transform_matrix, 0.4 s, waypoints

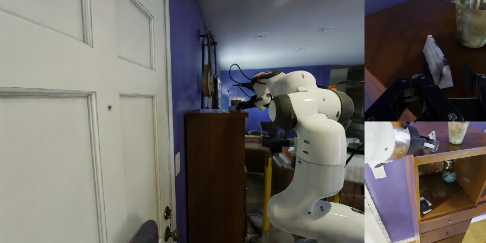R 626 340 24, 48 80 -35, 84 -53 -7, 48. Camera -625 97 100, 87 48 -13, 48 -88 -3
matrix: 0.242 0.844 0.479 0.626 0.265 -0.532 0.804 0.340 0.933 -0.068 -0.352 0.024; gripper: 0.048

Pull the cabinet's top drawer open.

matrix: 0.242 0.846 0.475 0.602 0.263 -0.529 0.807 0.287 0.934 -0.071 -0.350 0.045
